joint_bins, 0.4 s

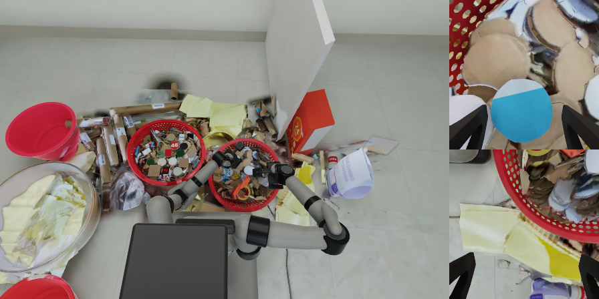R joints -80 94 -85 -129 2 24 -65, 295 -303 408, 1 0 -100, 100 1 1, 89. L joints -17 -4 -40 -91 12 67 0, 493 -136 243, 40 -41 -82, -71 -70 0, 62. Camera -131 -49 1504, 48 -1 -88, 0 -100 2

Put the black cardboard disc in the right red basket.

128 128 128 128 128 128 128 253 136 149 151 74 144 163 138 176
